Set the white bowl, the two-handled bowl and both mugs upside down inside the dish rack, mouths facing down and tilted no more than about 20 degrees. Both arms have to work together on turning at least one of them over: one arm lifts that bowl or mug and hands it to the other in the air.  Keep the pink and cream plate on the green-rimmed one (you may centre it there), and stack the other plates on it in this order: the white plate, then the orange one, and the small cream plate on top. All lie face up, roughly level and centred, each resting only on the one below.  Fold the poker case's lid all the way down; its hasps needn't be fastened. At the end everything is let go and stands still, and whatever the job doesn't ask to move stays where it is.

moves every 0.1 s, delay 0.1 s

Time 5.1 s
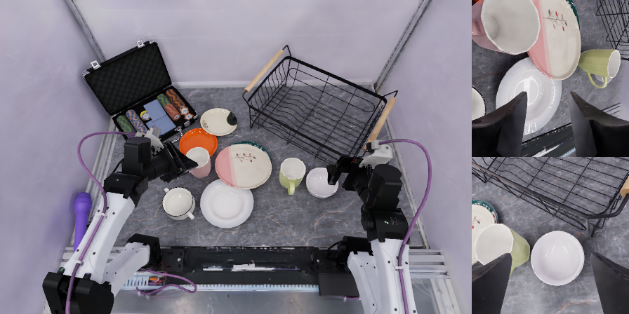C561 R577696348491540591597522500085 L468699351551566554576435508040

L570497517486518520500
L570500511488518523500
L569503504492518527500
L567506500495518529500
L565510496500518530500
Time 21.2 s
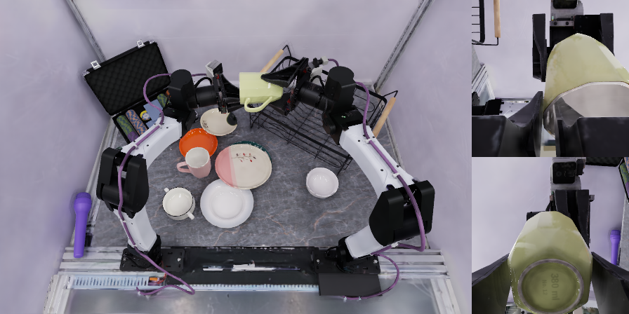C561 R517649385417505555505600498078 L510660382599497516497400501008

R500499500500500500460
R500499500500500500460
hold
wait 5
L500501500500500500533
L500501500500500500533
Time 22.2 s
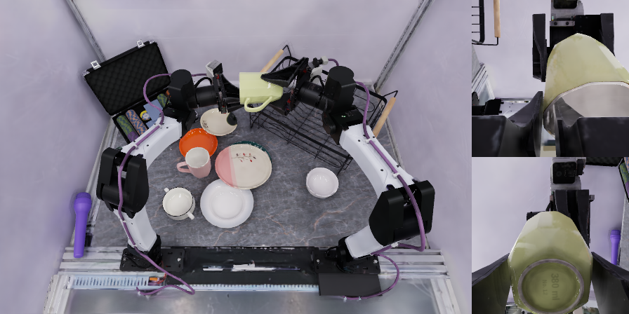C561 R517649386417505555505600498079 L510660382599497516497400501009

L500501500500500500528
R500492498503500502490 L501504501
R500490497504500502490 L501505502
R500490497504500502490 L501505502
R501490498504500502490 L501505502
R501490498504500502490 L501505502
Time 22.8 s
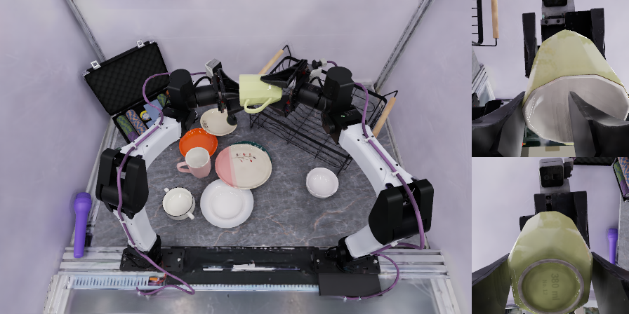C561 R518651386417508556506600495079 L510658382599496517496400499040

R501491497504500502490 L501505502
R500493497 L497505501
R500495497 L494505500
R503498497 L482506497
R505500497 L471507494
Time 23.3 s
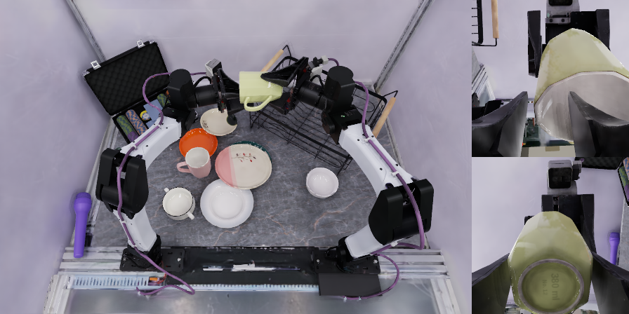C561 R517649387417504556505600499079 L509658382599496517496400499040

R514505504497503498490 L462508492
R521510510495506497490 L459506488
R533523525490514492490 L471504486
R540535538485521487490 L481504486499504500500
R543547545481526482490 L492506488498504501500
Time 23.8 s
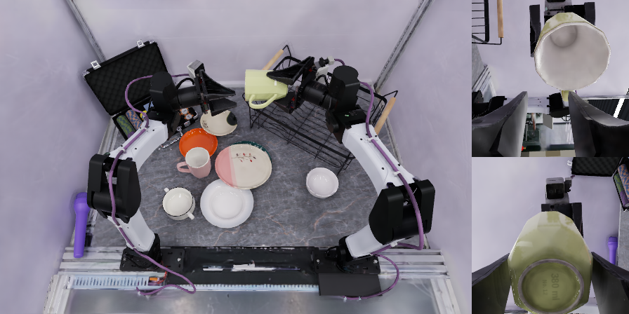C561 R525653391423510563507599493079 L496658381598496519496400498040

R545554549478529478490 L496508491497503501500
R548562546476528474490 L497509493497502501500
R553571540472528471490 L497508494496501501500
R558573528470525468490 L497509495496501501500
R562570518469523466490 L497508495497501501500
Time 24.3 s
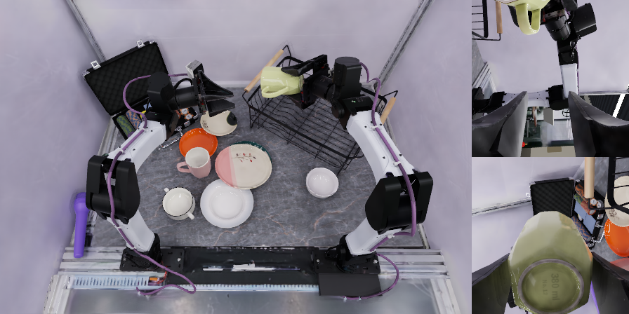C561 R540668408454542578526590466079 L496658380598496518496400498040

R565566507469520465490 L497507496497501501500
R567564499469518464490 L498505498
R570564491467516463490 L499503499
R573564485466514463490 L500502499
R577563480465512462490 L500502500
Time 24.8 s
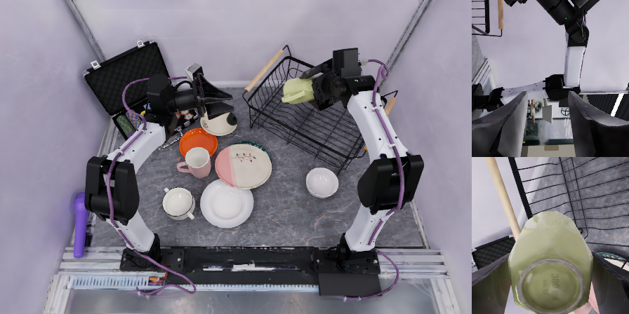C561 R561685414494573568544563436079 L495660379599497517497400500040

R580561475464511462490
R582560472463509462490
R581557469463508463490
R569556468467505469490
R557554467470504474490
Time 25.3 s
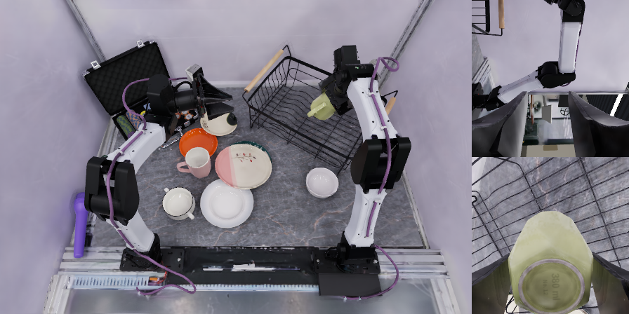C561 R585704413532585542550523417079 L495660379599497517497400501040

R538543470477501481490
R525536472481500486490
R517529475483499490490
R514521479486499492490
R513515481488499493490
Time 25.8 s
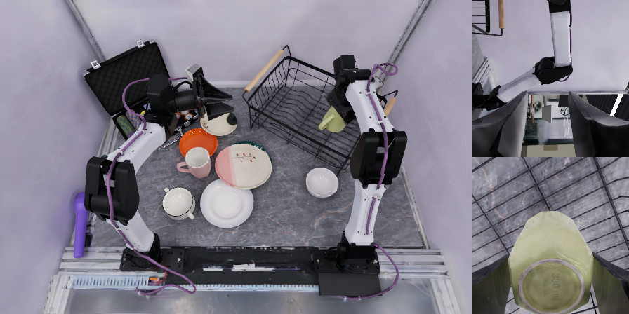C561 R592712410541585534551510414079 L495660379599497517497400501040

R512515481488500494490
R512516479487500494490
R512516478487500494490
R511516479487500494490
R509515480487500496490
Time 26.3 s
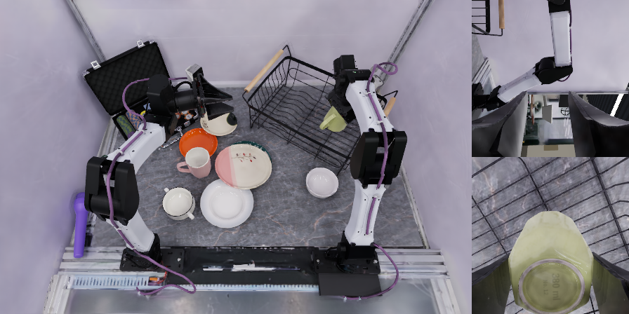C561 R593713410544584533551507414079 L495660379599497517497400500040

R506512483490500497490
R503506487493500499490
R500499492
R499496497
R499495499
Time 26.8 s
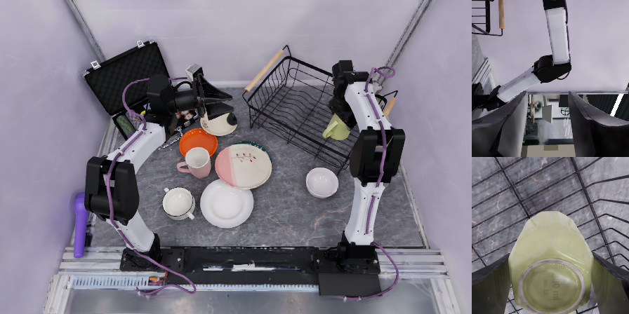C561 R595717406546585524551496414079 L495660379599497517497400500040

R499495501
R499495502
R499495503
R499495503
R499495503
R499495503
R499495503
R499495503
R499495502
R499496502
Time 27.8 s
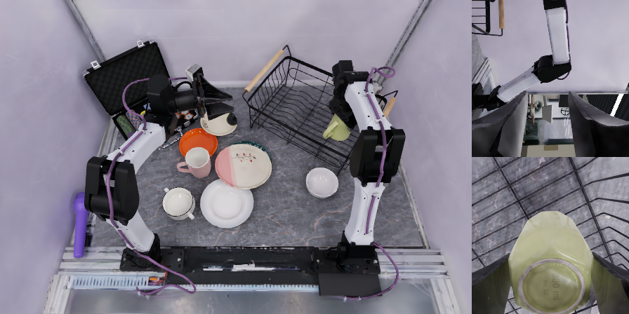C561 R595717405546585524551496414079 L495660379599497517497400500040

R499497501
R499497501
R499498501
R499498501
R499501500
R499503500
R500509500
R500515500
R500519499
R500520498499500500490
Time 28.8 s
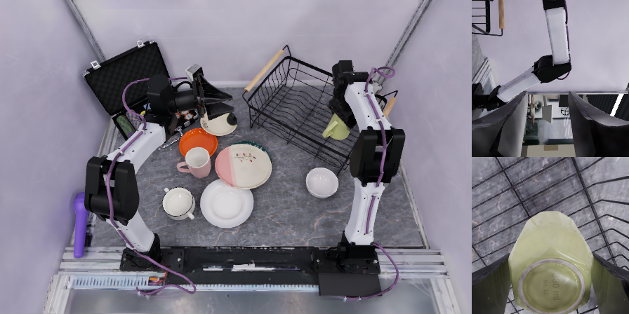C561 R595719406546585524551497414079 L495660379599497517497400500040

R500515499
R500511500
R500510499
R500510497
R500509497
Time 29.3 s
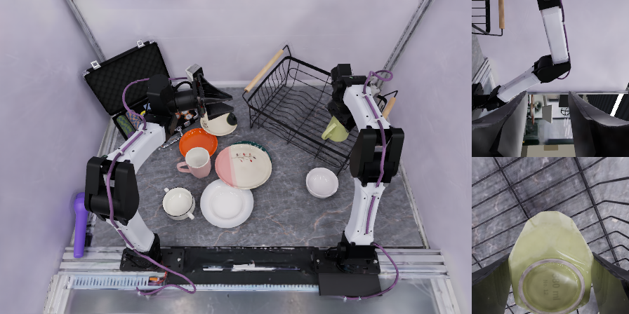C561 R595721406546585525551497414079 L495660379599497517497400500040

R500508497
R500506497
R500503498
hold
hold
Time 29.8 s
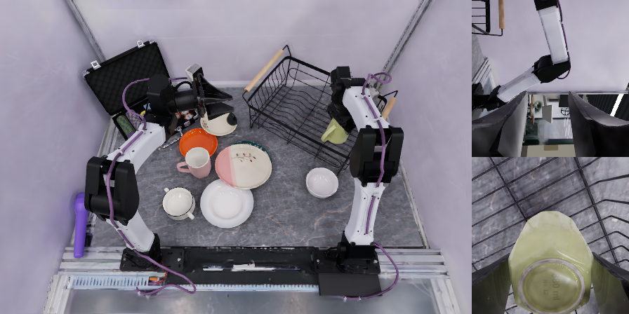C561 R595723405546585524551496414079 L495660379599497517497400500040

R500498500
R500497500
R500498500
R500498500
hold
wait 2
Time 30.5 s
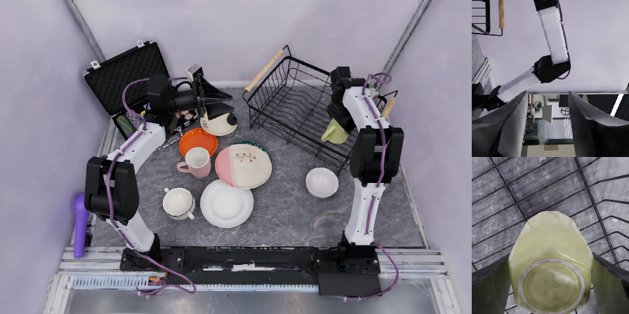C561 R595723405546585524551497414079 L495660379599497517497400500040

hold
R500500500500500500514 L506503497498497501500
R500500500500500500507 L513507495496494503500
R500499500500500500507 L531517487494487510500
R500501499 L547521480494482516500
R496500496 L561530474499480524500
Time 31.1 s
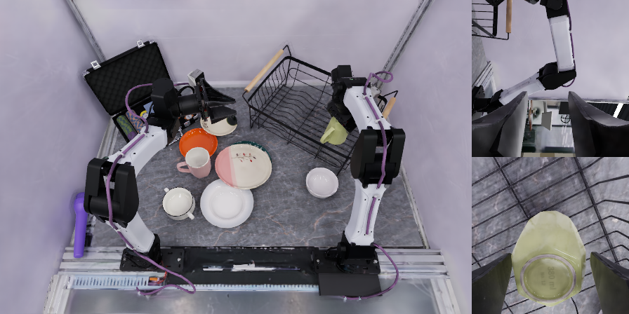C561 R595720406546584527551499414084 L502665376597504524503400506040

R492497494497500500500 L563539477503479531500
R486484491497500500500 L559553485507480538500
R481472488497500500500 L555560491510482542500
R479459487498500500500 L551556493515487544500
R478454486499500501500 L549554494518491544500
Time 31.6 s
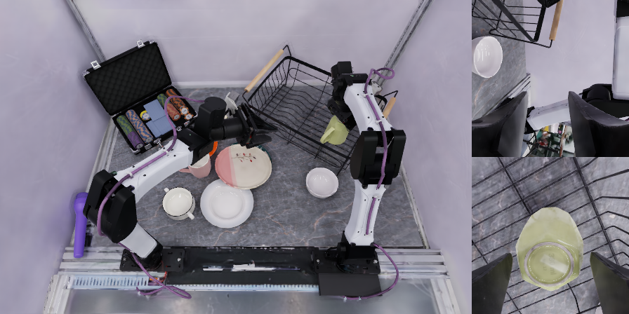C561 R593715406546584527551499414084 L527679364587534536536407502040

R482451488504499504500 L544560490518495545500
R485450490508498507500 L539562486518497545500
R483449493516495512500 L533565482518500544500
R478445499524493517500 L528565479518501544500
R475442502530489519500 L521565480517502542500
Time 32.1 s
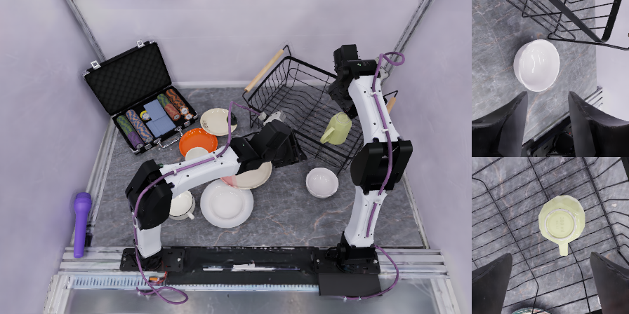C561 R588693404542582540552514416084 L548703355562565544576437485040

R473441505534487519500 L516564481516503540500
R474441506536484518500 L508553490513502532500
R473440506536482516500 L503541498511501525500
R473441502536480513500 L498521506509499516500
R473440500535480510500 L499504510507498508500
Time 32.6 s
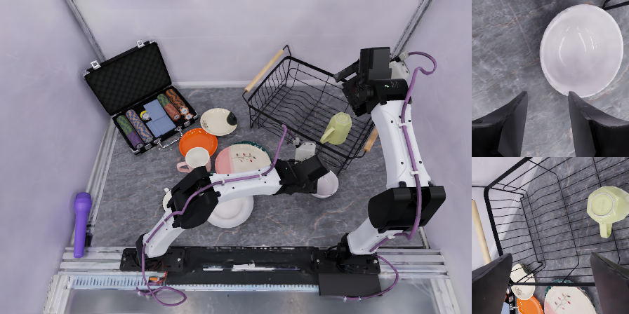C561 R581664397518560578554560441084 L556730347535580549593477472040

R476453501529482507500 L500493509506498504500
R479464503523484505500 L501490507505498502500
R484483510513488503500 L502491504504498501500
R489499513506491501500 L501494504503498502500
R491507514501493500500 L501495503503498502500
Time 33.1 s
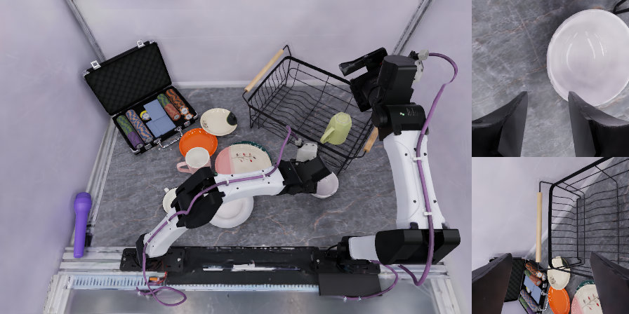C561 R577648393506537593554577466084 L556730348533579551594479472040

R493511513500494500500 L501495503503499502500
R493512513499494500500 L500495502502499501500
R494513513499495500500 L499497501
R495512512498496500500
R496512509498497500500
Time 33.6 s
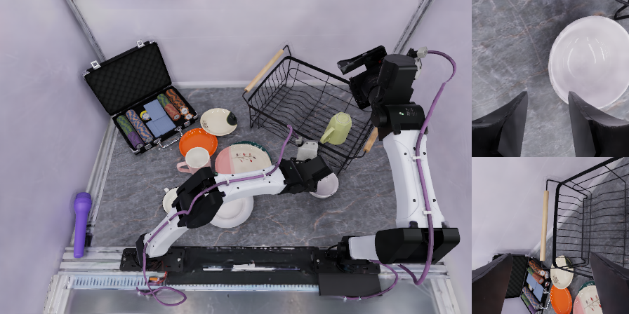C561 R575649395502535594556578470084 L555729349531579553594481473040

R498508505
R500502501
R501498500 L501500498
R501497499
R500498499
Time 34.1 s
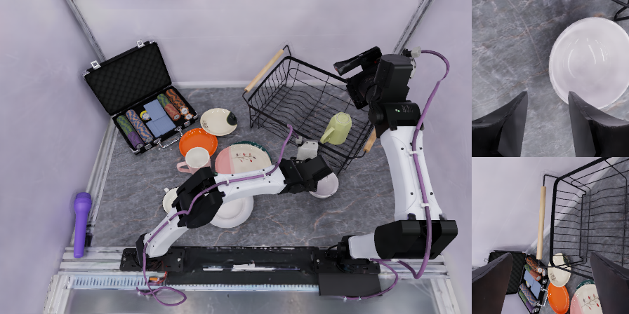C561 R575651397500536593556577470084 L555729349531579553594481473040

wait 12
L502502502
L503504504
L505509509
L508513514
L510515518
L512516520
L511513522
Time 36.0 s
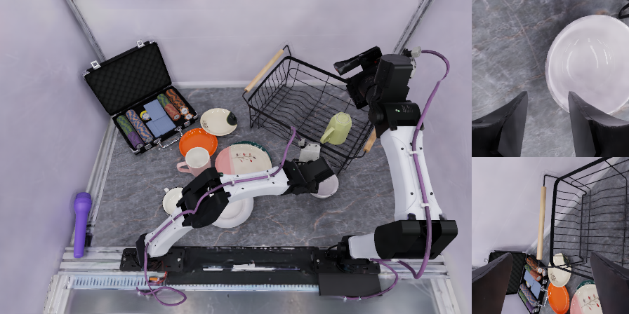C561 R575651397500536593556577470084 L558734351530580553594483472040

L509510523
L508506519501499497500
L506502515501499497500
L505499511501499497500
L504497510
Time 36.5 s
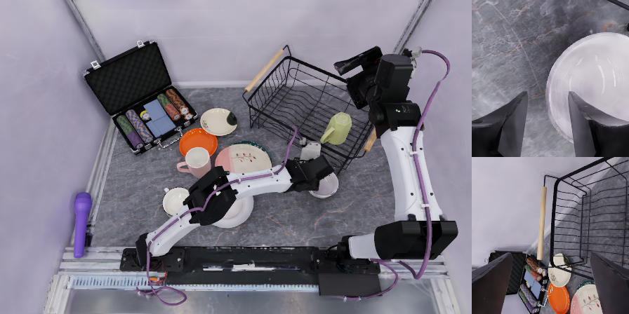C561 R575651396500536593556577470084 L559739354530580553595483472040

L504496509
L503497509
L503497509
L502499508
L501499506
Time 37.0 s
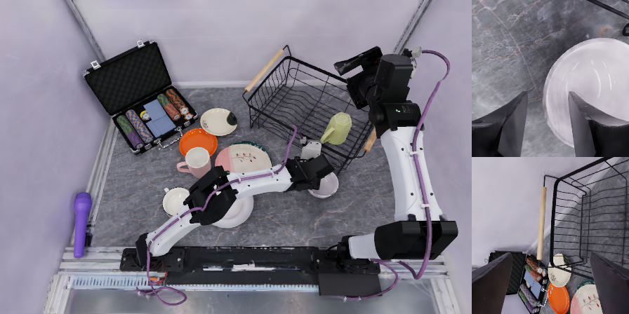C561 R575651396500536593556577470084 L560738356531579554594482473040

L500500503
hold
hold
hold
hold
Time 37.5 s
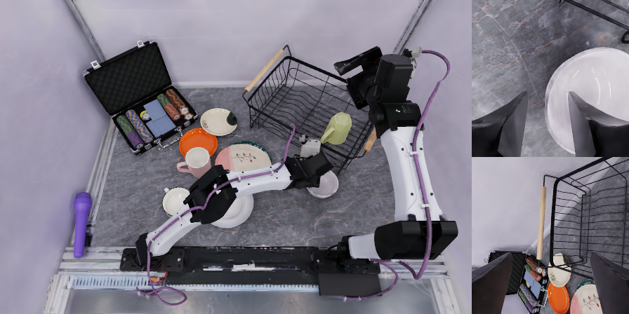C561 R575651396500536593556577470084 L560738357531578554594481473040

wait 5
L500500499500500500460
L500500499500500500460
L500500499500501500475
L499500499500500500495
L499500499500500500495
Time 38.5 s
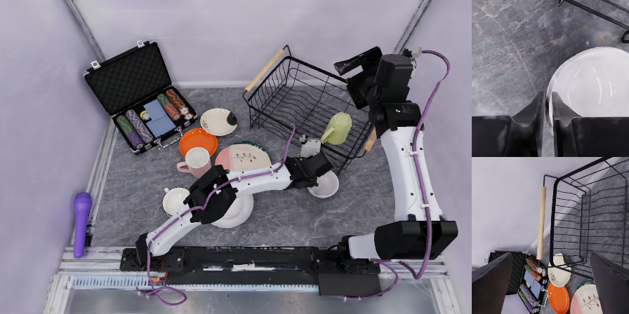C561 R575651396500536593556577470084 L561738357531578554594481473005

L499500499500500500495
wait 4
L499497499
L498493499
L498480499500500500495
L498466500501500499495
L498448499501500498495
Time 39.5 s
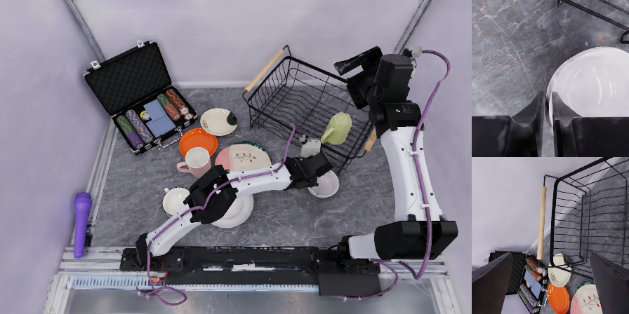C561 R575651396500536593556577470084 L560738357531578554594481473005

L499431500502500496495
L502414501503500493495
L506401503505500490495
L507395503506500488495
L504397503505500488495
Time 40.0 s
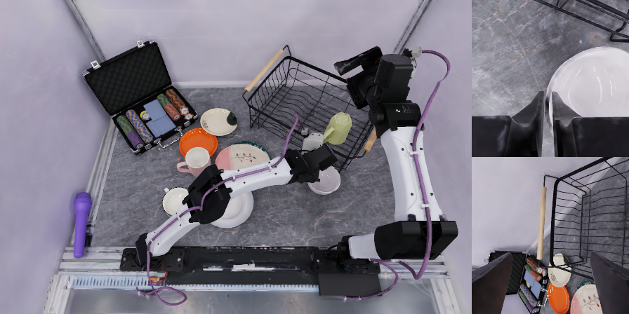C561 R575651396500536593556577470084 L561722357531578554594481472005

L500405508505504488495
L497412513506509488495
R499500503500497497500 L494421526508518486495
R498500506501495494500 L489423541511524483495
R490499508502487487500 L483418555517529478495
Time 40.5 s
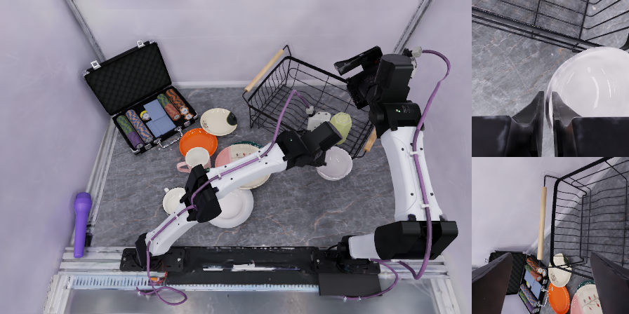C561 R575650396500535593557577470084 L561703361543574552589475462005

R482502510501479480500 L481414561523532473495
R468502504501471477500 L478413558529534471495
R457502495501465475500 L477412553534535470495
R444506479500460476500 L472413545539534471495
R435508469500457478500 L467412538543533472495
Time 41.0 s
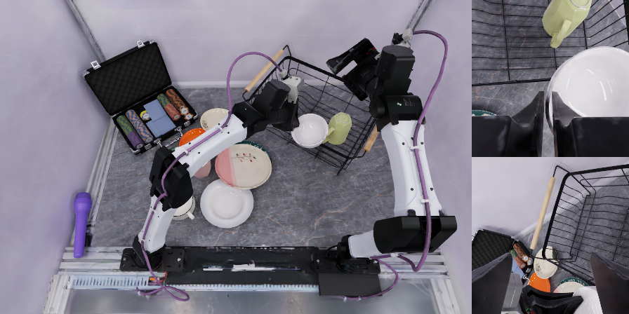C561 R566646396482533593578563493084 L543690388572553546566469432005

R430518464498456480500 L462411528547531475495
R429524461498455481500 L458409521551530477495
R428532464497455483500 L457409510553528480495
R429538468497456484500 L456411502555527482495
R440541478497463487500 L459417494554524486495
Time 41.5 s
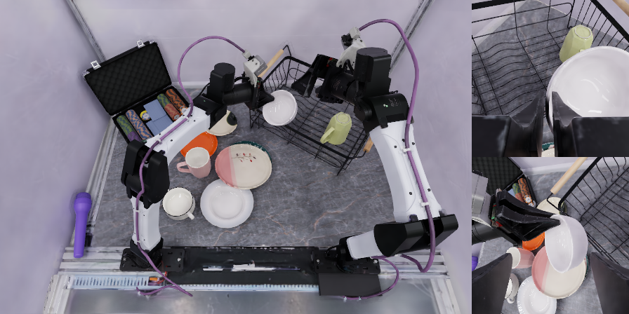C561 R539650382446540574582546534084 L523676402590519539541492409005

R450544486496469488500 L463423489552522489495
R469534492497479492500 L474434485543518492495
R482525495498486495500 L483444483535514494495
R491516497498491497500 L492455482525510495495
R494513497498493498500 L496464484517507496495
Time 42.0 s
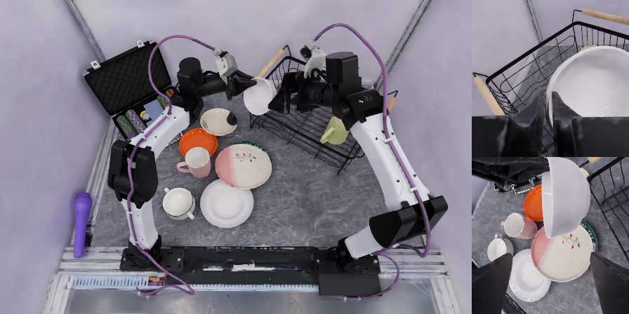C561 R528659379435547560576540552084 L513664403597499526525526407006

R494513497498494498500 L496469488512504497495
R494512498497495499500 L496472491510502497495
R494512498497495499500 L495473492508501497495
R495512498497496499500 L495473493508501497495
R496510499498497499500 L495475494507501498495
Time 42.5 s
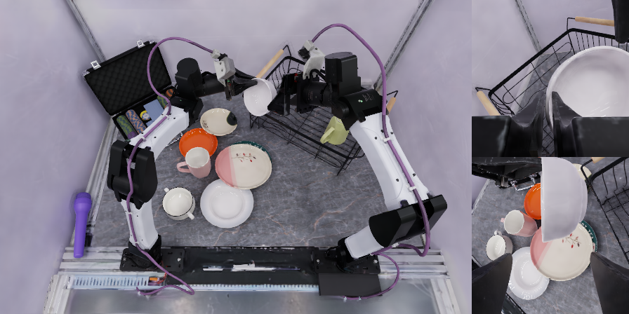C561 R527660379433548557574539554084 L513661400598496522522532408006

R497506498 L496481496505500498495
R499504498 L498490499
R500504499 L501497502
R501503500 L501502503
L501502503
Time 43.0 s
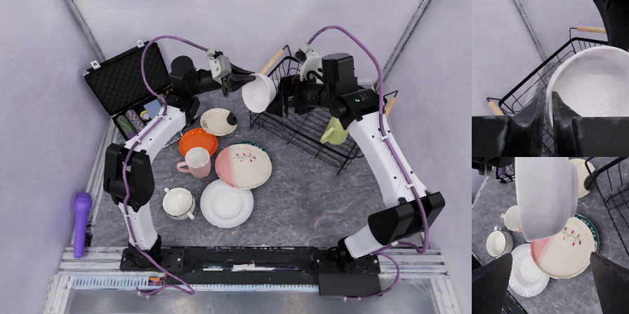C561 R526662378432548555573539555084 L512655399598493521522537410006

L501502503
L501502503
L501502503
L501502503
L501502503
L501503503
L501504503
L501505503
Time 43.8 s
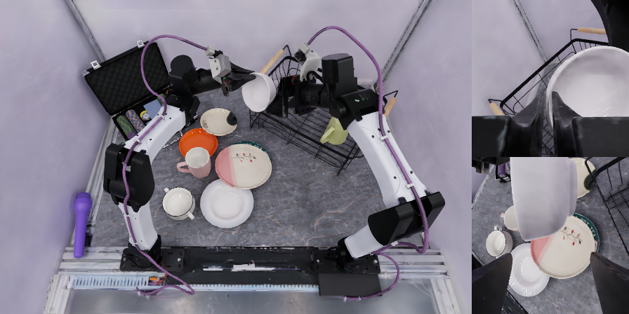C561 R526662378432549555573539555084 L512654399598493521522538410006

L501506503
L501506502
L501505502
L500503501
hold
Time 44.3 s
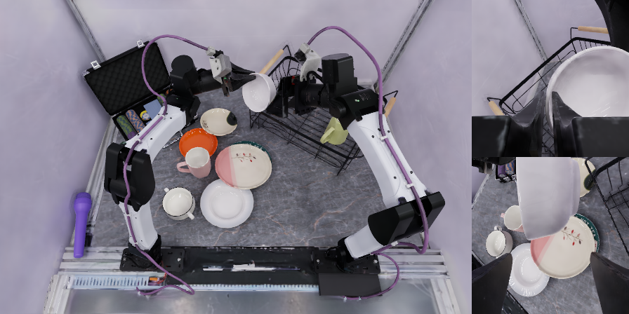C561 R526662378432549555573539555084 L512656399597493522522536410006

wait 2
R498501503
R496501506
R490505512500501500500
R484508519
R476511525
R471510529
R471505529504502502500
